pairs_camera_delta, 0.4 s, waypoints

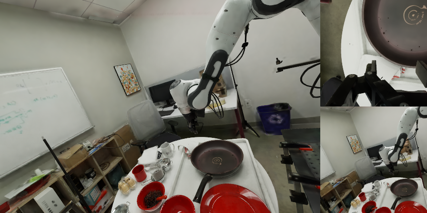R 231 140 803, 47 74 48, -32 65 -69, 63. Camera 626, -35 -91 -21

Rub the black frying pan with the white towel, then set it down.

position x=-39 y=+38 z=+49 rotation rx=+6.6 ry=-4.0 rz=-1.9 grip=+1
